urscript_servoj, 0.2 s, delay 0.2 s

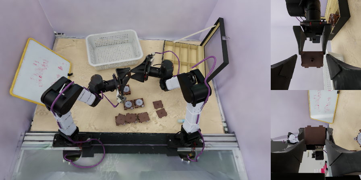R joints 20 113 48 66 -58 90, 335 -9 176, 20 98 -1, 0 -1 -100, 56. L joints -31 101 29 73 40 91, 326 11 175, 32 -95 0, 0 0 -100, 78. Camera -186 12 975, 46 -4 -89, 0 -100 4
servoj([0.3542, 1.9774, 0.8401, 1.1535, -1.0198, 1.5700]) # right
rq_move(96) # right
servoj([-0.5428, 1.7664, 0.5028, 1.2726, 0.7006, 1.5814]) # left
rq_move(32) # left

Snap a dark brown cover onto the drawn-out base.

servoj([0.2865, 1.9677, 0.8941, 1.0225, -1.1021, 1.4179]) # right
rq_move(214) # right
servoj([-0.4944, 1.7163, 0.4445, 1.2544, 0.7312, 1.5083]) # left
rq_move(29) # left
